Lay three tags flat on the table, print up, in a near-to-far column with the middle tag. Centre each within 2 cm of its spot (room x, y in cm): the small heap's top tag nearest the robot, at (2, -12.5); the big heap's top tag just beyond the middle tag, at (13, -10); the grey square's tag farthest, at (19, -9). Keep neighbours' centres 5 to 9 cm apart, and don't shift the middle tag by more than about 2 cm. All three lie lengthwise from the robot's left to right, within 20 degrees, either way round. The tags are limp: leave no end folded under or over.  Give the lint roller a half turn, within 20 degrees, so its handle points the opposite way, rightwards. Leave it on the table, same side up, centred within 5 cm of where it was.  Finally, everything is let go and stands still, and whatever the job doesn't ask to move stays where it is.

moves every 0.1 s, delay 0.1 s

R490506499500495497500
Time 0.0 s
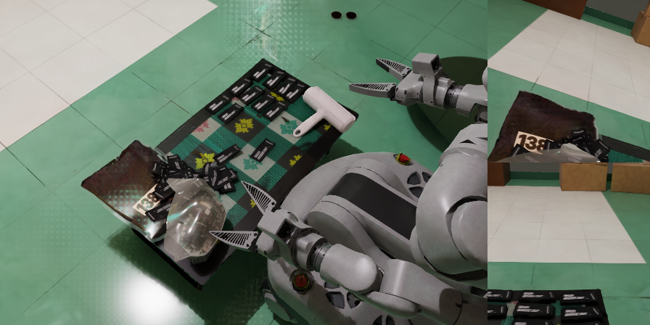C555 R587719477432534564568497574119e692677353 L495721372429537560553470580119e630674279

R481511498499490493500
R472514499499486491491
R467513498499485491491
R464514498500484490489
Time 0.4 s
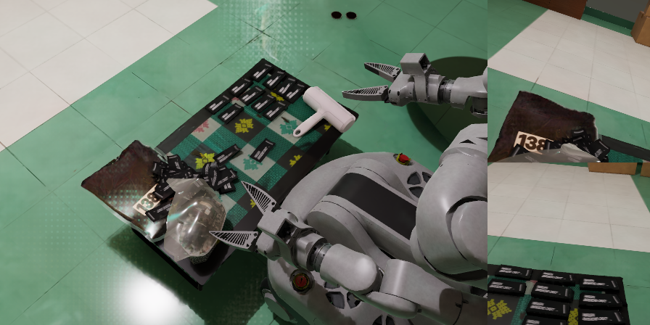C555 R579727475427545552554492584109e693687365 L495721372429537560553470580119e630674279

R463513499500483490495
R477506501500490494500
R478507502500490494494
R472514498499486491494
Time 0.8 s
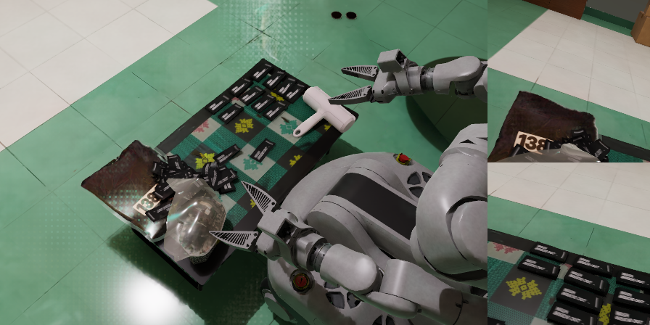C555 R568732474424554538537487592102e691701388 L495721372429537560553470580119e630674279

R479509501500490494500
R478507502501490494494
R472515497499486491494
R479508502500490493500
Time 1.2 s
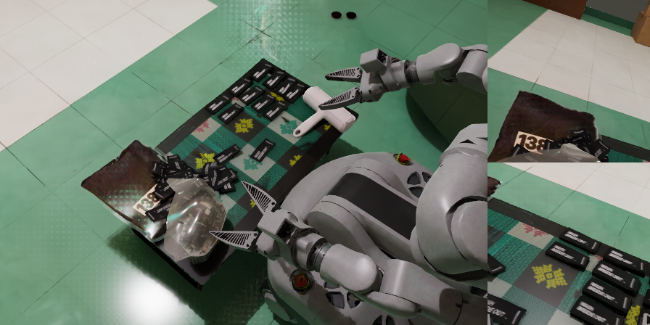C555 R559738472426563523519486597092e686706408 L495721372429537560553470580119e630674279

R479506505501491494495
R472514498499486491494
R481508504500490494500e483493550
R480505510501491494494
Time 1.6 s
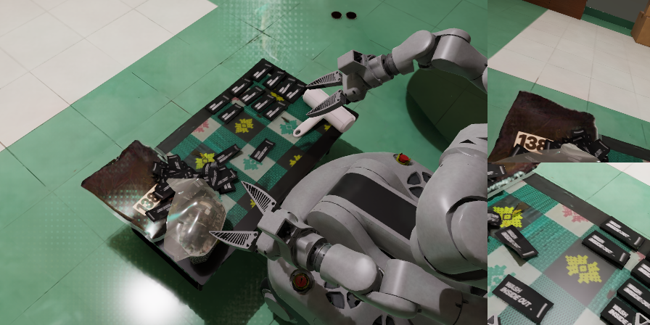C555 R551742471429569513504486599086e678706427 L495721372429537560553470580119e630674279

R473513501500487491494
R480505507501491494500
R479502512502492494495
R473512501500487491495
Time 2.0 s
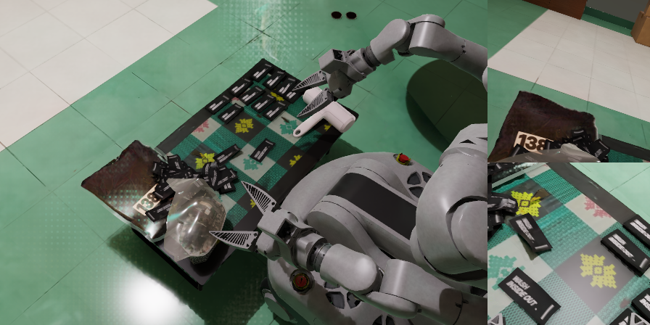C555 R543749470436577501486488598078e668701446 L495721372429537560553470580119e630674279

R478502509501491495500e474479539
R475497515502491496494e470476537
R471509505500487492494
R475498511501492495500
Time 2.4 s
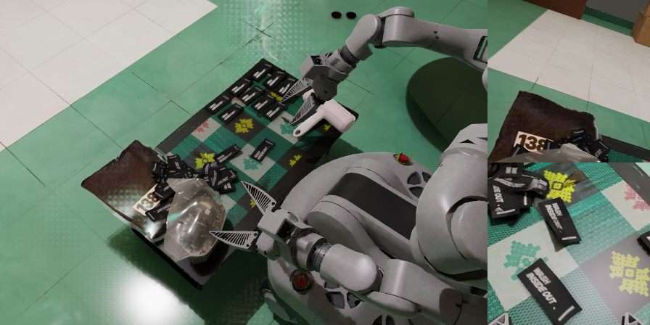C555 R537756467446584490470492595071e659695458 L495721372429537560553470580119e630674279

R472491518503493498494
R475503505500490495494
R473501506500491495500
R479493509502495499500
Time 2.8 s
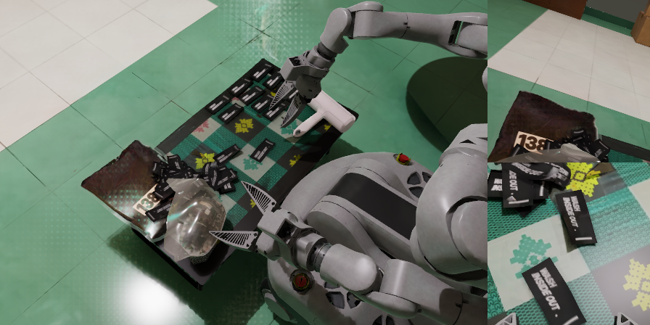C555 R528759469457588482456497590063e644689466 L495721372429537560553470580119e630674279

R483495505501496499494
R487502501500495497494
R485501502500495498500
R486499503501496499500
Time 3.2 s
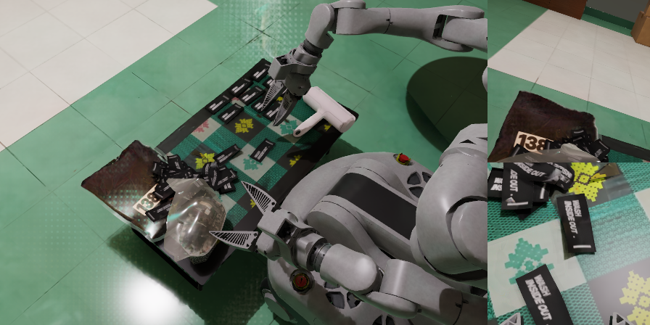C555 R524760470461590480451498587057e636686468 L495721372429537560553470580119e630674279

R490499503501496499500
R491499502500497499500
R491500502500497499500
R492501501500497499500
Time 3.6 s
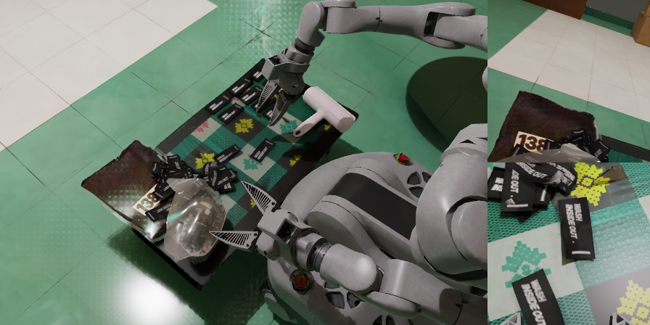C555 R521761470464591478447499585057e630684468 L495721372429537560553470580119e630674279

R492500501501497499500
R494499502e492491505
R496497502e496492505
R496495503
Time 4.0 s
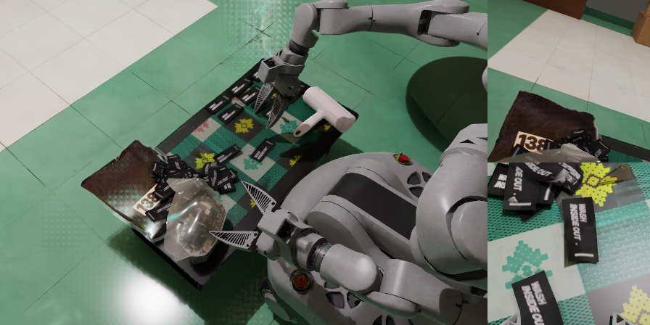C555 R520762470466591478444500583057e627683469 L495721372429537560553470580119e630674279

R497497502
R498498501
R498498501
hold
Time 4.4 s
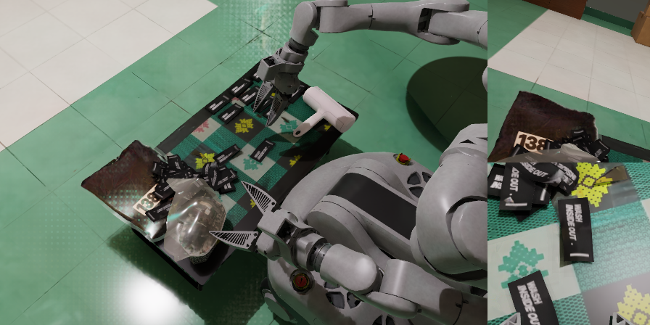C555 R519761470466591478445499583057e627682469 L495721372429537560553470580119e630674279

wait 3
R492510496497499503500
R484520493494498507500
R482529489492497509500
R482533487492497509500
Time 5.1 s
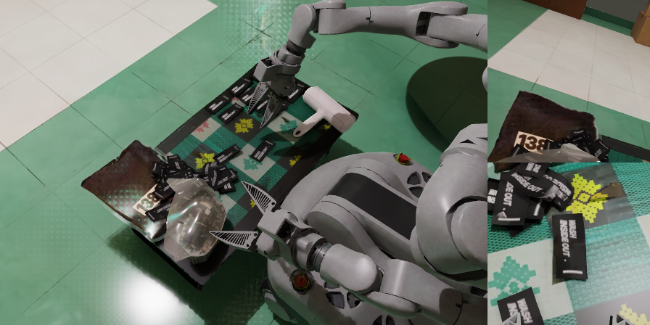C555 R514765470460588473443499582057e626685467 L495721372429537560553470580119e630674279

R487526489494498507500
R486526489493498507500
R483527489492497508500
R485527489493498508500
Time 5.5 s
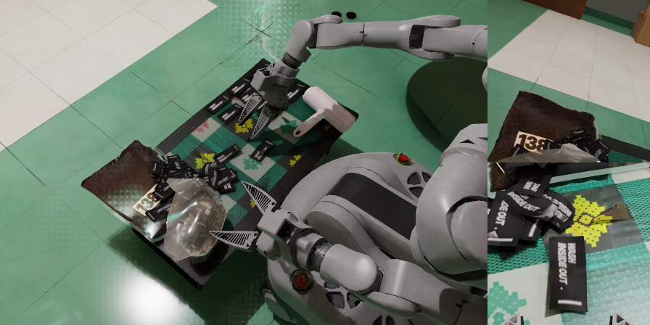C555 R507775467451580464440500580057e624690462 L495721372429537560553470580119e630674279

R487522488496498505500
R490519489
R492515490
R493511494
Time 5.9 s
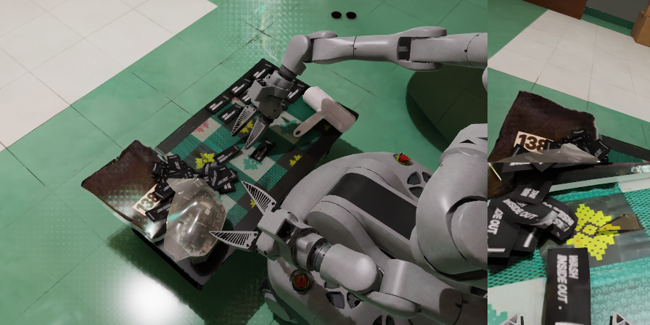C555 R501783462447574459439501579057e616693455 L495721372429537560553470580119e630674279

R494510495
R496508496
R497507497
R498506498
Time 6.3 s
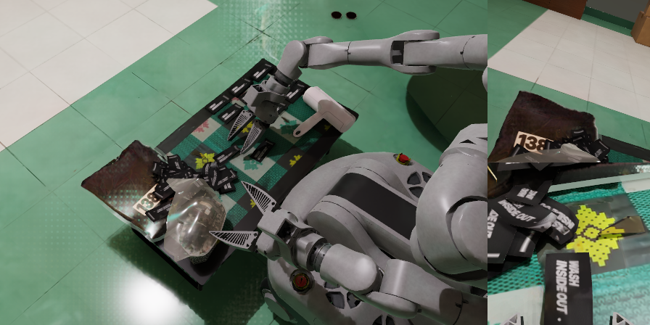C555 R499786461447574459439501579057e612693452 L495721372429537560553470580119e630674279

R498506498
R499506498
R499507498
R499505499
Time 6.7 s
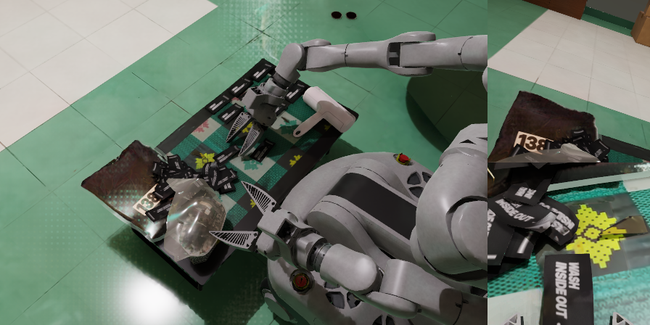C555 R498787460447574459439501579057e609693451 L495721372429537560553470580119e630674279

R500503500
R501502500
R502503500
R502503500
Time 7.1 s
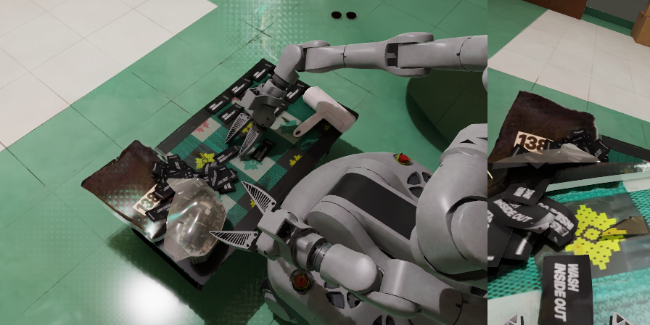C555 R497788460447574459439501579057e608692450 L495721372429537560553470580119e630674279

R502503501
R502502501
hold
hold
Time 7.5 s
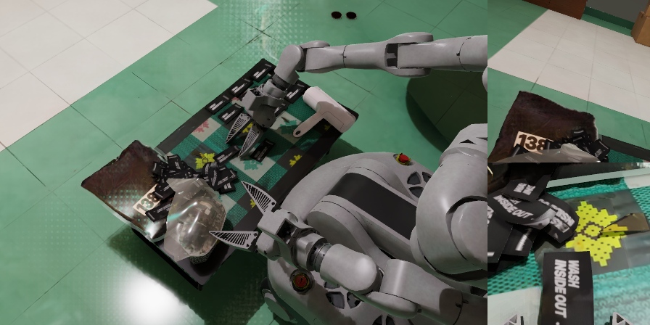C555 R498788460447574459439500579057e608692450 L495721372429537560553470580119e630674279

hold
hold
R500500500499500500495
R500500500499500500495
R500500499499500500494
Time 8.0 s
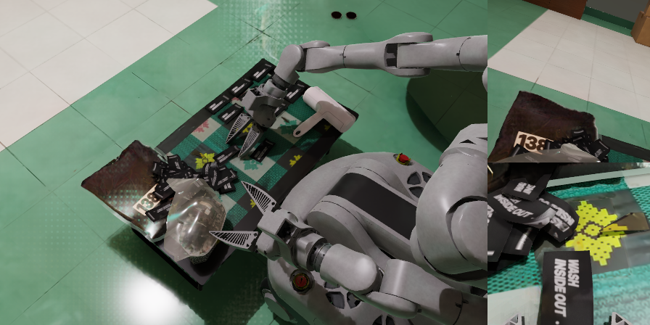C555 R498788460447574459439500579052e607692450 L495721372429537560553470580119e630674279

R500500499500500500494
R500500499500500500494
R501500500500500500494
R501502500500501500494
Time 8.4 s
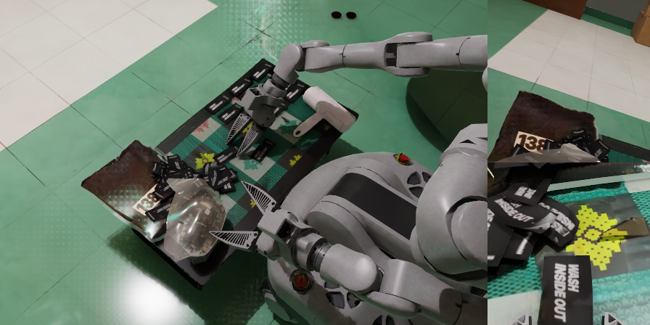C555 R497788460447574458438500579044e607692450 L495721372429537560553470580119e630674279

R501501500500501500494
R500501499499500500494
R500500500500500500494
R500499500500500500494
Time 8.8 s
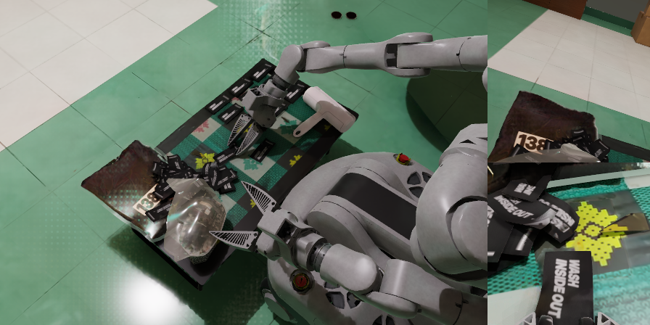C555 R498788460447574458439500579036e608692450 L495721372429537560553470580119e630674279

R500499500500500500494
R501501500500500500495
R500500500500500500495
R499500499500500500507
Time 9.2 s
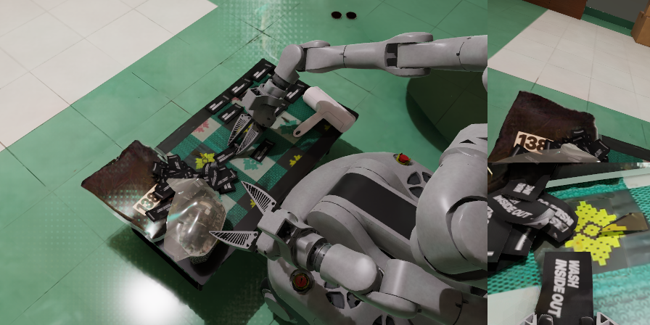C555 R498788460447574459439500579035e608692450 L495721372429537560553470580119e630674279

hold
hold
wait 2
R501496504
R501491508
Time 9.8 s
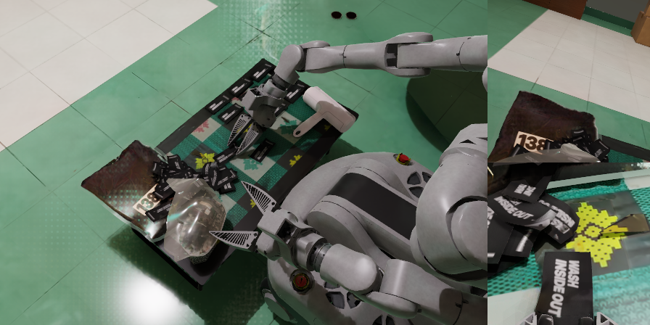C555 R498788460447574459439500579035e608692450 L495721372429537560553470580119e630674279

R501488514502499501500
R500487519504498502500
R498489527510496503500
R497491533514495504500
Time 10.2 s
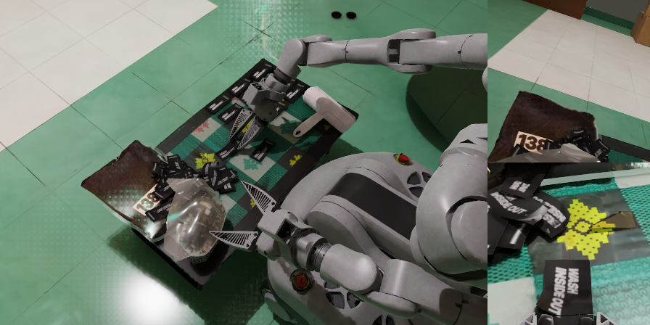C555 R499785466447576462437495577035e610691453 L495721372429537560553470580119e630674279

R497492533515495504500
R499494529513495503500
R499495523510495503500
R501497518506497502500
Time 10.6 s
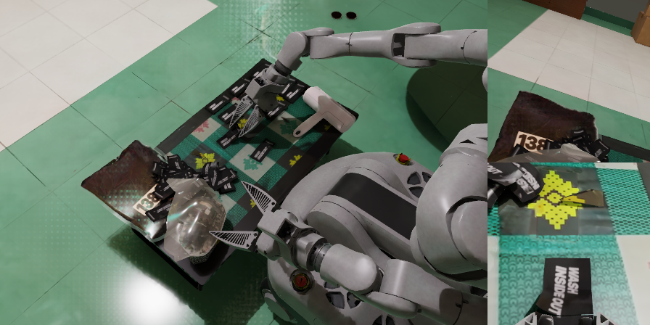C555 R499784476447579471433481571035e613690456 L495721372429537560553470580119e630674279

R503499515503499501500
R504500512
R502499508
R502500506
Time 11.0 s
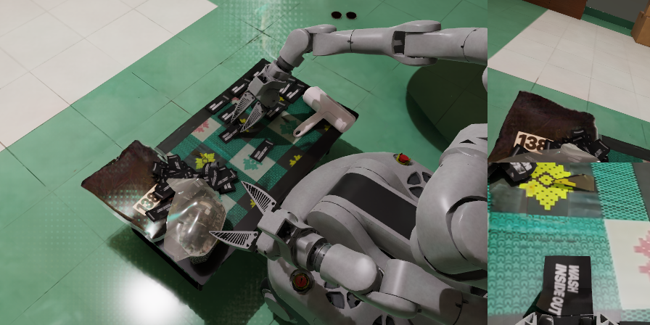C555 R501785482446580473432477570035e612689457 L495721372429537560553470580119e630674279

R502500505
R503500504
R503500504
R503501505
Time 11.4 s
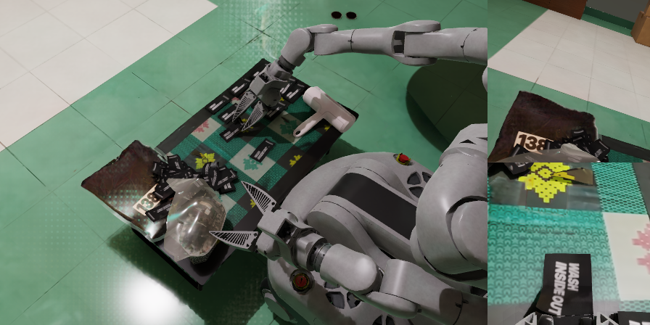C555 R502785483446580473432477570035e612689457 L495721372429537560553470580119e630674279

R503501505
R501499502
R499498501
R499498500501500501522
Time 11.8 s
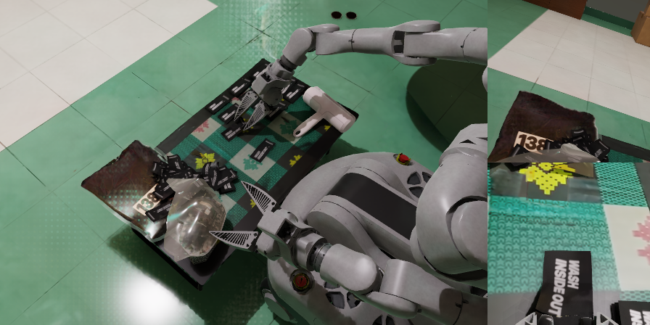C555 R503786484446580473432477570035e612689457 L495721372429537560553470580119e630674279

R499499501501500500522
R501501501500500500515e499501499
hold
R498497499
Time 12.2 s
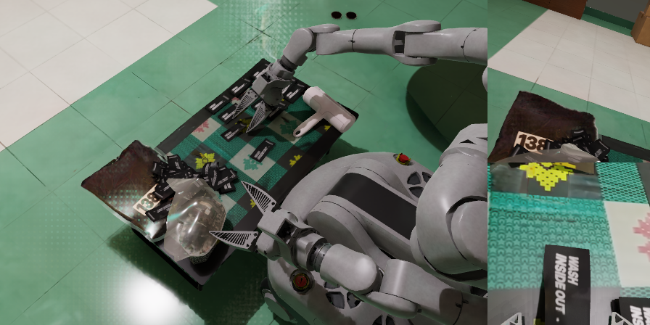C555 R503786484446580474432477569056e612689457 L495721372429537560553470580119e630674279

hold
hold
hold
hold
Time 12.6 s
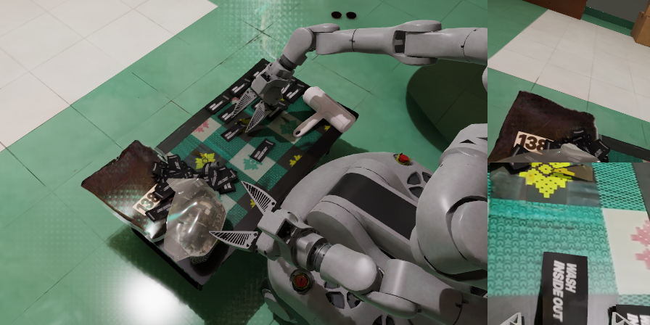C555 R503785484445579473432476569056e614689458 L495721372429537560553470580119e630674279

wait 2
R508497504
R515493508
R524487510
R529482509
R537472505500500500507
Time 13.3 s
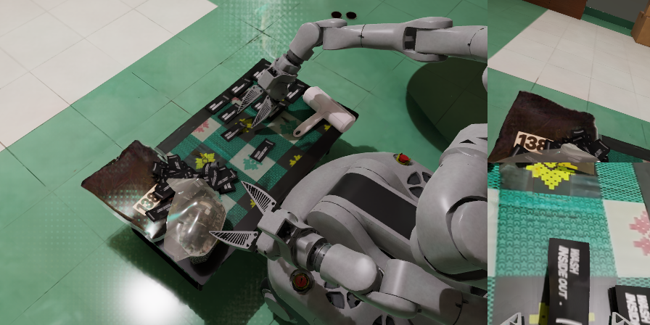C555 R509781487445580474432476569056e622689462 L495721372429537560553470580119e630674279

R543465501500500499507
R544473502501501495506
R542484504503502491500
R531489503503502492500
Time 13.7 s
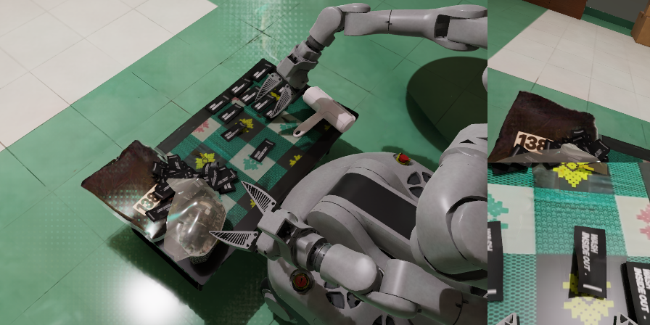C555 R524770488449582476431477569062e641686469 L495721372429537560553470580119e630674279

R530491504503503491500
R534492506504503488500
R530493507505502489500
R528492508505502489500
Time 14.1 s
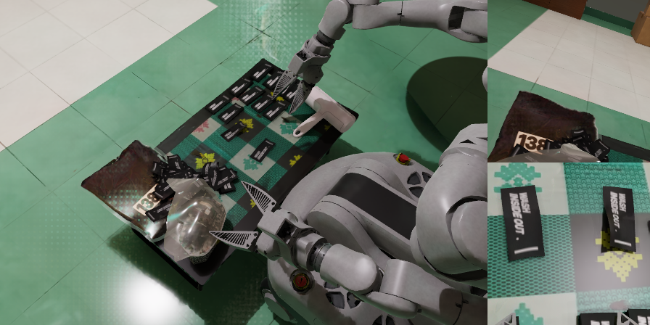C555 R539768490462591482431485571063e648680472 L495721372429537560553470580119e630674279

R533493508505503487500
R529492508505503489500
R529491508505503489500
R531492508505502489500
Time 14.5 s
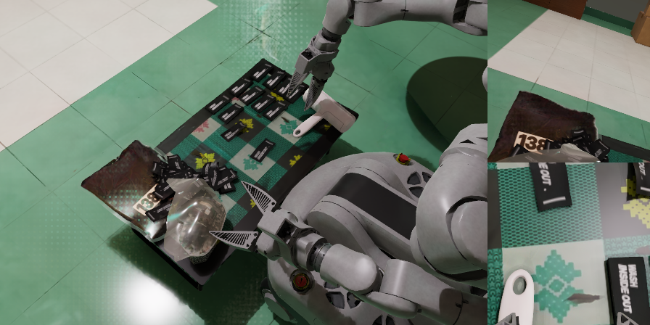C555 R551766492476596488431492572063e649677474 L495721372429537560553470580119e630674279

R526492507505502490500
R515494505503501494500e499484508
R511494504503501495500e498483508
R510489508503502496500
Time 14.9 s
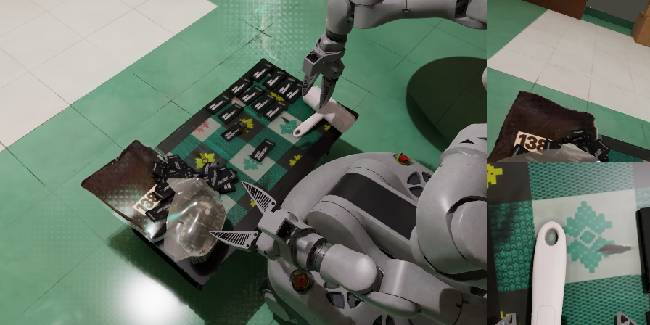C555 R562766493489599494432497573063e649673476 L495721372429537560553470580119e630674279

R510491506503502496500
R510496504502501496500
R508496502501500497500e498486506
R506496502501500498500e498483507
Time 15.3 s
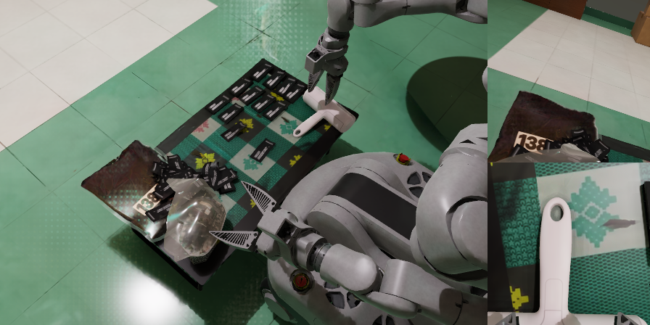C555 R568765495496600497433500575063e649669477 L495721372429537560553470580119e630674279

R501491505502501499500
R500493504
R504497500501500498500
R505498500501500497500e496487505
